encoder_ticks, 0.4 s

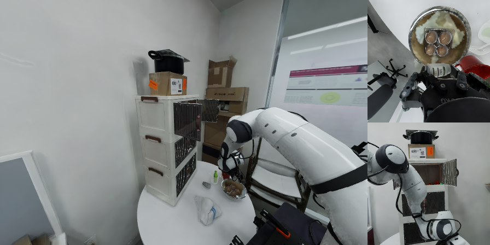R joints -7 61 -23 -102 1 156 71, 496 -345 120, -21 -27 -94, 98 -7 -20, 74. Camera 71 404 831, 84 -48 -26, -50 -87 -2
1972,2738,1784,884,2064,3824,2858,74

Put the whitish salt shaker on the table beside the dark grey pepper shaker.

1995,2694,1765,837,2052,3799,2860,34
